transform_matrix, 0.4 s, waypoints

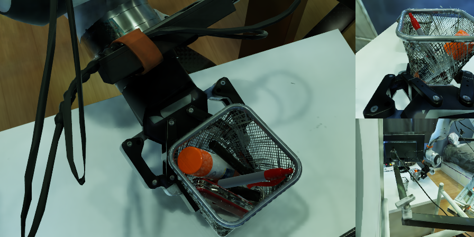R 486 203 62, 16 91 -38, 98 -18 -1, 76. Camera 648 291 557, -34 -32 -88, -69 73 0
matrix: 0.076 0.984 0.161 0.486 0.371 -0.178 0.911 0.203 0.925 -0.009 -0.379 0.062; gripper: 0.076

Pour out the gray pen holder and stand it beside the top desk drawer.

matrix: 0.270 0.963 0.027 0.481 0.357 -0.126 0.926 0.204 0.894 -0.240 -0.378 0.067; gripper: 0.050
